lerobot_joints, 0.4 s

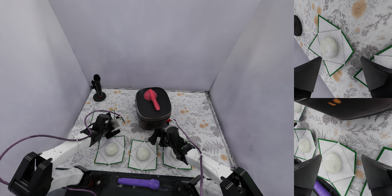R joints 34 70 27 7 -8 39, 248 -83 85, 58 55 -59, 20 -81 -56, 91. L joints -19 73 35 -8 -10 43, 320 251 87, 71 -6 -70, -61 -56 -57, 92. Camera -72 -45 850, 66 4 -75, 7 -100 1
{"right_j1.pos": 34.4, "right_j2.pos": 70.5, "right_j3.pos": 27.4, "right_j4.pos": 6.9, "right_j5.pos": -7.7, "right_j6.pos": 39.0, "right_grip.pos": 99, "left_j1.pos": -19.2, "left_j2.pos": 72.5, "left_j3.pos": 34.8, "left_j4.pos": -7.7, "left_j5.pos": -9.5, "left_j6.pos": 42.7, "left_grip.pos": 100}

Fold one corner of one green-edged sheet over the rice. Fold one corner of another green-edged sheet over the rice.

{"right_j1.pos": 35.3, "right_j2.pos": 78.8, "right_j3.pos": 22.7, "right_j4.pos": 20.6, "right_j5.pos": -6.3, "right_j6.pos": 39.6, "right_grip.pos": 100, "left_j1.pos": -17.2, "left_j2.pos": 79.4, "left_j3.pos": 30.2, "left_j4.pos": 4.9, "left_j5.pos": -6.6, "left_j6.pos": 45.2, "left_grip.pos": 100}
